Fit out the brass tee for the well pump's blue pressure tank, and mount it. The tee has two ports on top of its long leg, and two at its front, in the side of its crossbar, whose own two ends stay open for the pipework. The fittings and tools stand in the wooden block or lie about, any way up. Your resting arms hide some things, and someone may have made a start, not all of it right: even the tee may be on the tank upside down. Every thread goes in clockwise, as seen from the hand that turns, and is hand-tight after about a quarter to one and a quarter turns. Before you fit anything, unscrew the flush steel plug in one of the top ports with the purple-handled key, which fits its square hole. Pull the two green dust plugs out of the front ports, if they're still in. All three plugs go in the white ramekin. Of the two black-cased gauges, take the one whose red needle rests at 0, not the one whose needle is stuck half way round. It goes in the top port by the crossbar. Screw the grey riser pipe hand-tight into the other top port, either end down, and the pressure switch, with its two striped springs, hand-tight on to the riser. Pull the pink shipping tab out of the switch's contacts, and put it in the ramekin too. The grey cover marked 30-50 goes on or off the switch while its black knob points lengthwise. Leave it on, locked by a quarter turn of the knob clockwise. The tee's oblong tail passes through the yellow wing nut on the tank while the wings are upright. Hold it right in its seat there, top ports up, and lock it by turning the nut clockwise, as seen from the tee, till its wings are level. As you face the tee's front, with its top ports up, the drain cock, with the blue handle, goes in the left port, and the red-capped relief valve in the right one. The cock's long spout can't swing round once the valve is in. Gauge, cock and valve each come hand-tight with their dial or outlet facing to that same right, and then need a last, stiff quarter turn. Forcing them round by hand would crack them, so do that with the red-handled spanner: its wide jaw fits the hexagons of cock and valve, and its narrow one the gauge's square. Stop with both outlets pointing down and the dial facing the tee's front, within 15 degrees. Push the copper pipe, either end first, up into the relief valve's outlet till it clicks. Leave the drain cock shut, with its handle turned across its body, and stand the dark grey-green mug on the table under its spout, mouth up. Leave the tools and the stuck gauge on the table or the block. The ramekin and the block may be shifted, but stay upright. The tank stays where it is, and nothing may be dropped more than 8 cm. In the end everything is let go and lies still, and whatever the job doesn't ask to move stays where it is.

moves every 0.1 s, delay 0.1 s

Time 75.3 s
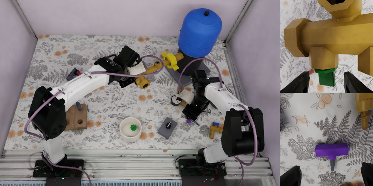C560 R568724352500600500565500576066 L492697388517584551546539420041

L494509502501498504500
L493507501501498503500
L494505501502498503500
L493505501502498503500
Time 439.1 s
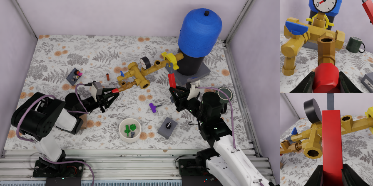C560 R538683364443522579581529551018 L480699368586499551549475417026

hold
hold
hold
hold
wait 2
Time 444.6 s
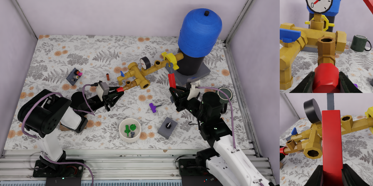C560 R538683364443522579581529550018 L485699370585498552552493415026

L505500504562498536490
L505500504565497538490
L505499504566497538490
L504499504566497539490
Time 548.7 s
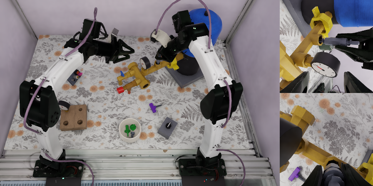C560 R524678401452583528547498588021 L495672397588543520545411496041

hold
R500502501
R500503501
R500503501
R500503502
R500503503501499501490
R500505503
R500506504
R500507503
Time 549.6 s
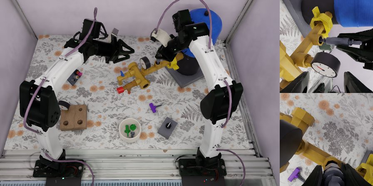C560 R524677401451582529547497588021 L495672397588543520545411496041

R501509502
R502511501
R502511500
R502508500
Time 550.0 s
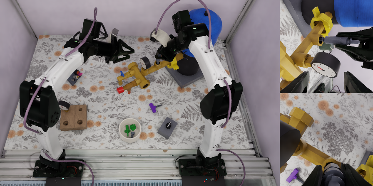C560 R524679402451582529547497588021 L495672397588543520545411496041

R502505500
R502502501
R502501500
R502501500
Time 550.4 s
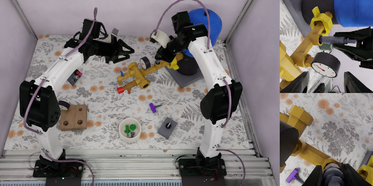C560 R524680402451583529547497588021 L495672397588543520545411496041

R502501499
R501499499
R500496499
R500495500
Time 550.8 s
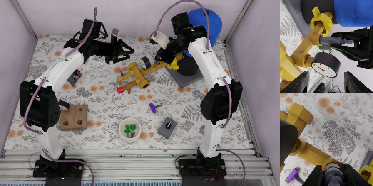C560 R524682402451583528546497589021 L495672397588543520545411496041

R500496500
hold
hold
hold
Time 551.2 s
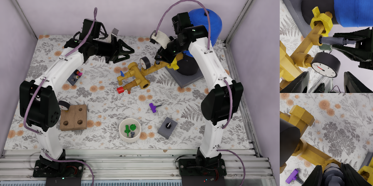C560 R524680401450582529546497589021 L495672397588543520545411496041

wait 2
R500501501
hold
R500502501
R500504501
R500505500
R500506500
R501508499
R501508498
R501506498
R501503499
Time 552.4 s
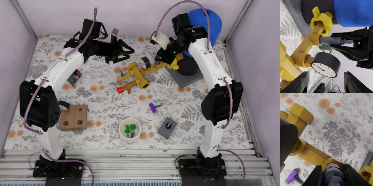C560 R524682401450582528546497589021 L495672397588543520545411496041

hold
R501502499
R500502498
R500502498
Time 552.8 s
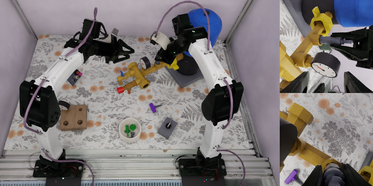C560 R524682401450582529546497589021 L495672397588543520545411496041

hold
hold
hold
hold
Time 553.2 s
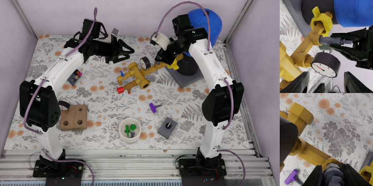C560 R524682401450582529546497589021 L495672397588543520545411496041

R499503499499500499490
R498505499498500498490
R498507499498500498490
R499508500497501498490
R500508500497501498490
R500508500497501498490
R500508500498501498514
R500508500498501498500
R500508500498501498500
R500508500498501498491
R500508500498501498490
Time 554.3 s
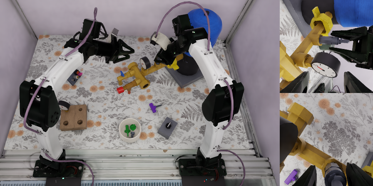C560 R524682401450582529546497589032 L495672397588543520545411496041

R500507500498501498493
R499507500
R499506500
R499506500
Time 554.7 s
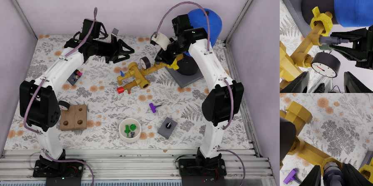C560 R524683401451582530547496588024 L495672397588543520545411496041

R500506500
R500504500
R500501500499500500475
R500500499499500500475
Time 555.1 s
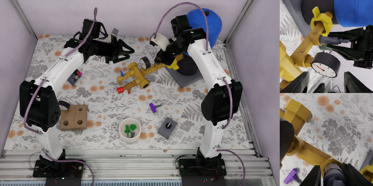C560 R524684402452583528547497588022 L495672397588543520545411496041

R500500499499499500480
R500500499500499500480
R500500500500499500480
R502498504500508500490
R503498509501516501490
R503498509501516501490
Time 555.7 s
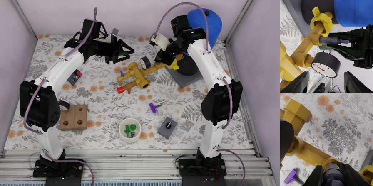C560 R524684402452583529549498587020 L495672397588543520545411496041

R504498508501520500490
R505498507502523500490
R506499506502527500490
R507499505502530501490
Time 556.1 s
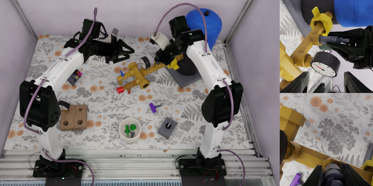C560 R524684402457584535562499578020 L495672397588543520545411496041

R508500504501531501490
R508500503500531500490
R508501502500531500490
R509501501500531500490
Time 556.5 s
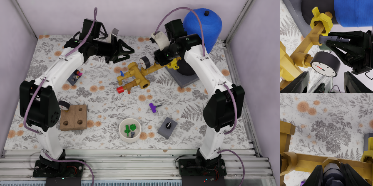C560 R525684402467584544580499561020 L495672397588543520545411496041

R510502500500532501490
R511502499500532501490
R509502498500530501490
R508502497499529501490
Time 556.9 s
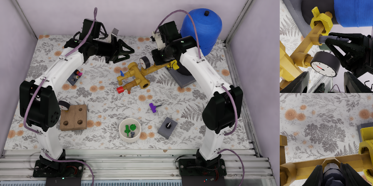C560 R525684402480584551592499538020 L495672397588543520545411496041

R506501497500524501490
R502501497500519501490
R502501497499512501490
R501501498499507501490
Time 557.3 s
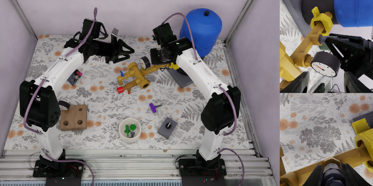C560 R526684402490583555598500519020 L495672397588543520545411496041

R501501498499504500490
R500501498
R500501498
R500501498
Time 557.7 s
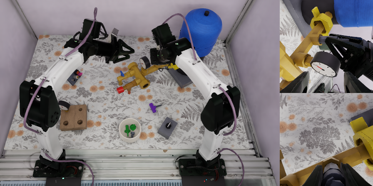C560 R526684402491583555599500515020 L495672397588543520545411496041

R500501498
R500501498
R500501498
R500501498
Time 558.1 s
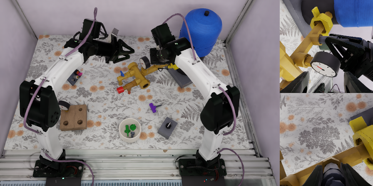C560 R526684402492583555599500514020 L495672397588543520545411496041

hold
R500500499499499500514 L492506502506501504540
R500500499499499500512 L484512503512502509540
R497500499500497500511 L477517504516503514538
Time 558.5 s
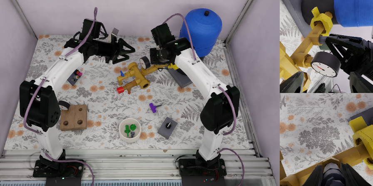C560 R526685401493584554599500514026 L495672397588543521545411493067

R493494504503494502500 L472521503518503517513
R492488507506488503500 L467523503518504519508
R494488508506482502500 L463523503519504520500
R497488509507478502500 L462523500518505520500
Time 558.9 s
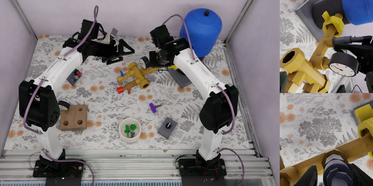C560 R525688399491587549598500518032 L490677399582551525556421476092

R502488510507477501500 L462523498518507521500
R500487508507477503500 L462521497517508521500
R499485508508479503500 L462517496517509522500
R499485508509481503500 L462517496516510522500
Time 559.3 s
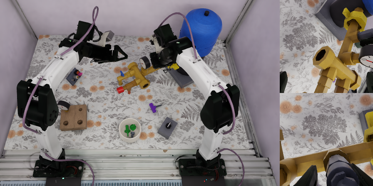C560 R525689399483588545593500536032 L481683401574561529567437460092

R498484507509481503500 L463517495515511522500
R498484507509481503500 L463516495514512522500
R498483506509481504500 L462516496513513522500
R496484504509479504500 L463516496512514522500
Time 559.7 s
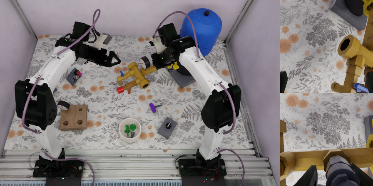C560 R525689399477588542587500549032 L473688401564570531572458445092

R495485501508477504500 L463516497511515522500
R495485500507473504500 L464516498511515522500
R496486499507470504500 L465517499510516522500
R497486499506468504500 L465519500508517522500
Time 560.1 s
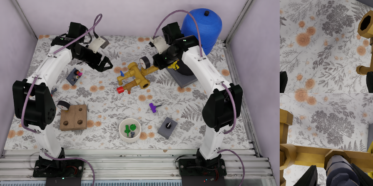C560 R525689399469587537577500564032 L464692401554578531569479431092

R495486499506466504500 L464520500506517522500
R495487500505465504500 L464522501504518522500
R494487498505465504500 L464523499503518522500
R494487499506466505500 L465522498502519521500
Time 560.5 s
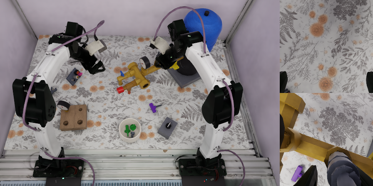C560 R526688399460588527558501581032 L456696403544585530559499419092

R493486501506467506500 L465522497501520521500
R493485505507472507500 L465521497500520520500
R492484509508477507500 L465520497499521520500
R494485507508484507500 L465521495497521519500
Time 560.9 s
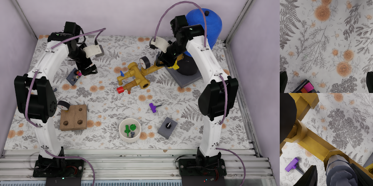C560 R525688400454587517536501593032 L449701404533590527541512410092

R497486505507490506500 L465520495496522519500
R498487504506494505500 L465521493495522518500
R498487504505495505500 L465521492494522518500
R499487504505496505468 L466521491493523517500
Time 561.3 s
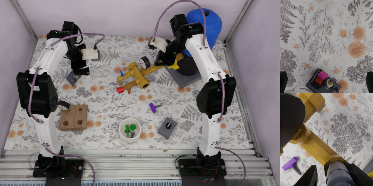C560 R524688400452586514528500596032 L441706405523595522519518403092

R499487505505497505468 L466520492492523517500
R497488501504497505479 L466519492492523516500
R498489501504498503479 L466519491491523515500
R498488506504501504479 L467519491490522514500
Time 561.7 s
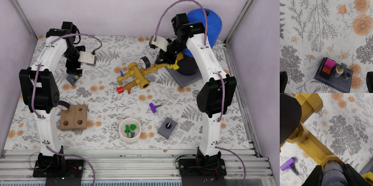C560 R525687401450585515526499597021 L434710407513598516495517402092

R498488511505505503490 L467518492489521513500
R498488513505511503490 L469518492489520512500
R496487514505517503490 L469518490488519511500
R497487514506515503490 L476513487489514508500
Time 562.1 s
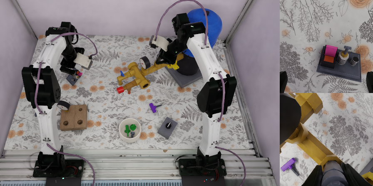C560 R525687401449585515528500596021 L427715409505599511473512404092

R498488512507520502490 L479511488490511507500
R499489511507524502490 L481510488490509506500
R500489511506530502490 L484508488491506505500
R501489511505533502490 L486507487491504503500
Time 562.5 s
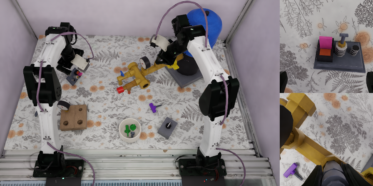C560 R525687401451584522542501591021 L424717410500600508461507408092

R502490510504534501490 L488506484492501502500
R503491509504535501490 L490504485493500502500
R504491508504536501490 L491504486493499502500
R505492507504536501490 L492504486493498501500
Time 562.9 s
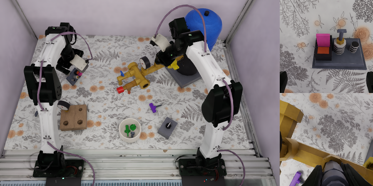C560 R525687402459585533563501577021 L423718410499600506458505410092

R506492506504537501490 L492504487494498501500
R507493505504537501490 L494503490495499501500
R508493504503538501490 L497503494497499500500
R508494503503538501490 L500503496
